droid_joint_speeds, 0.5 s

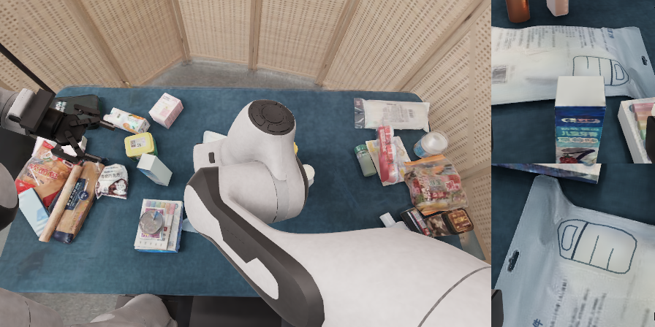R joints 47 -11 -10 -145 21 140 -128, 347 67 210, -7 29 -96, 97 25 0, 85. L joints 10 20 30 -115 -45 79 108, 433 380 218, -8 -86 -50, -100 10 0, 85. Camera 172 -7 843, 36 3 -93, 10 -99 1

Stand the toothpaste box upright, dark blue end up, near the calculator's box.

[0.00, 0.00, 0.00, 0.00, 0.00, 0.00, 0.00, 0.00, -0.01, 0.00, 0.01, 0.00, 0.00, 0.00, 0.00, 0.00]
